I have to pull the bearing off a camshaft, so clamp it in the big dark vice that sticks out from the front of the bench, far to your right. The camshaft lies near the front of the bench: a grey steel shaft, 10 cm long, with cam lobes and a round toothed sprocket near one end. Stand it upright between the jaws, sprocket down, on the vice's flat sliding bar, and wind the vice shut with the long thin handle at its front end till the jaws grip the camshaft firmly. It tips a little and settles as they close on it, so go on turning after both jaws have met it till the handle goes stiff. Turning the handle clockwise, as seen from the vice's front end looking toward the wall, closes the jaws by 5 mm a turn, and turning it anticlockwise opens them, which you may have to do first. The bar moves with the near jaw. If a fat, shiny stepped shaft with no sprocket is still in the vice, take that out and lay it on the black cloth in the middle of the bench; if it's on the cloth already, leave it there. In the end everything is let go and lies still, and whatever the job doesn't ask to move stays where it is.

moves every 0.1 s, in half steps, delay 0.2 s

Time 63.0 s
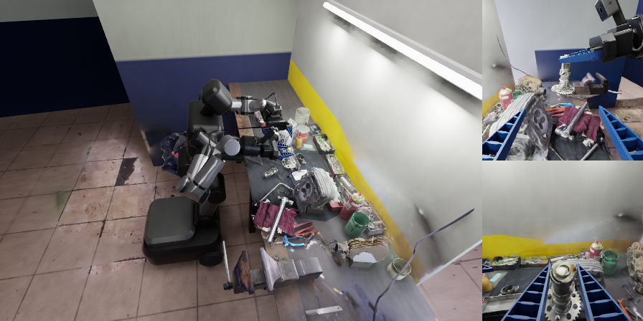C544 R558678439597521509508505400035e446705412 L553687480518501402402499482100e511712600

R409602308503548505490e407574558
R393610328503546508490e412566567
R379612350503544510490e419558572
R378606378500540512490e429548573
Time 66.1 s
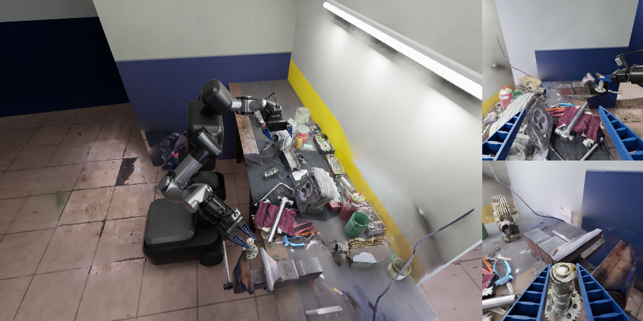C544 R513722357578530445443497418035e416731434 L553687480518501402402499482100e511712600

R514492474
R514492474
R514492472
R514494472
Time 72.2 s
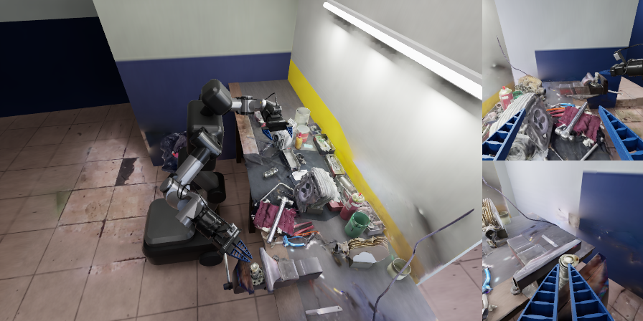C544 R509718340579530446444497417000e421725427 L553687480518501402402499482100e511712600

R484490500
R484490500
R486490500
R486490500
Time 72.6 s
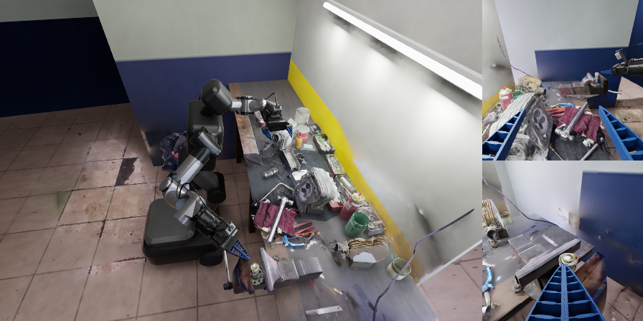C544 R508717341579531447444498417000e420724427 L553687480518501402402499482100e511712600

R486490500
R484488500
R484490502
R484490502
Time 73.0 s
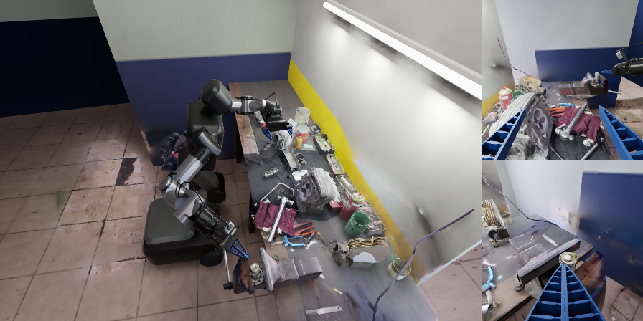C544 R507716342579531447445498417000e420724428 L553687480518501402402499482100e511712600

R486490500
R488490498
R490492497
R490494497
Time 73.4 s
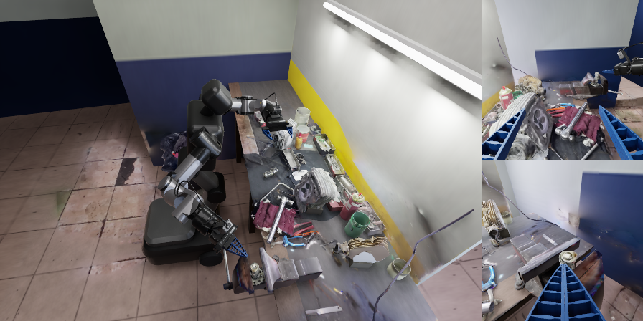C544 R506716343579531446444498417000e419724428 L553687480518501402402499482100e511712600

R490494497
R490494497
R494494497
R498496498
R498498500
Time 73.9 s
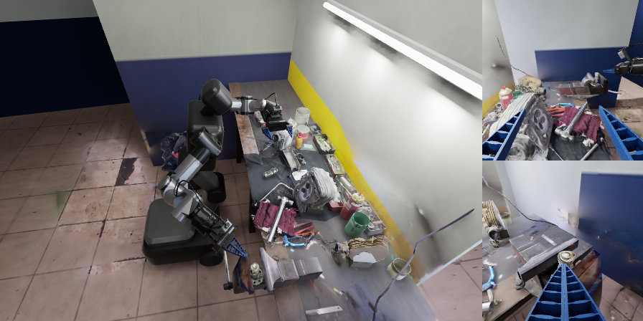C544 R505715342579530446444498417000e418724429 L553687480518501402402499482100e511712600

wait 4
R488510498511504493500e495504505
R458538498542512474500e483510520
R420564497573520454500e471518536
R396572496585528443500e465520546
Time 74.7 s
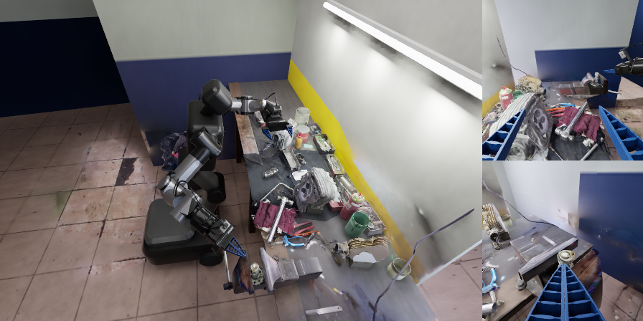C544 R502717343580529447442514420000e416725431 L553687480518501402402499482100e511712600

R399556498576528446500e468518544
R430536498550518462500e480510530
R470516498520508485500e492504513
R494506499
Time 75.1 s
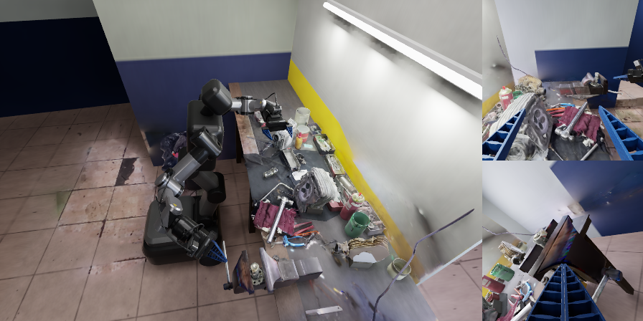C544 R484728343582526449447570452000e411728437 L553687480518501402402499482100e511712600

R502504502
R500504502
R500504500
hold
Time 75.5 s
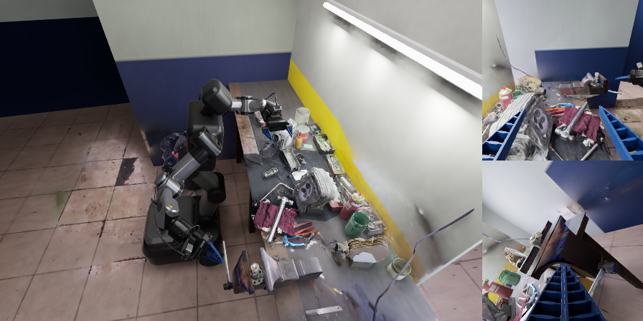C544 R483728343582526448448571453000e411729439 L553687480518501402402499482100e511712600

hold
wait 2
R496516501511502493500e502504500
R487552504539506477500e508516501
R477594509572510458500e516530504
